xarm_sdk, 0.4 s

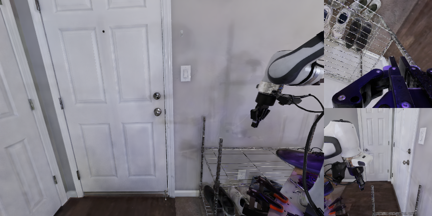R 291 -121 226, 18 7 -98, 15 98 10, 10. Camera 55 616 499, 79 -55 -26, -58 -81 -4
arm.set_servo_cartesian([290.5, -121.1, 226.3, 174.2, 9.7, 170.6])
arm.set_gripper_position(95)

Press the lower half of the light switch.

arm.set_servo_cartesian([428.7, -67.6, 229.3, 179.8, 14.2, 160.1])
arm.set_gripper_position(38)
